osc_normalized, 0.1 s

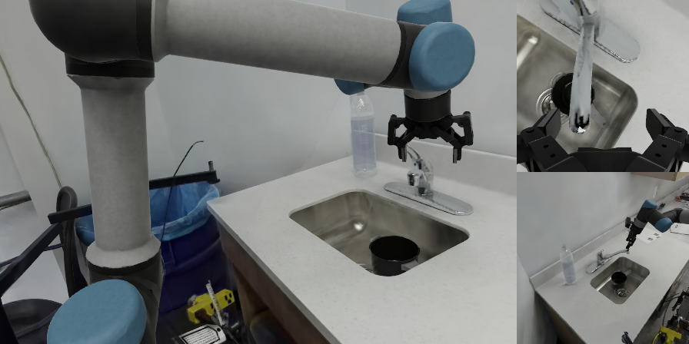R 646 -13 177, 29 17 -94, 49 -87 0, 85. Camera 52 -430 421, 42 85 -32, 86 -48 -15

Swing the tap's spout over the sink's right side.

[-0.014, -0.010, 0.052, 0.000, 0.000, 0.000, -1.00]
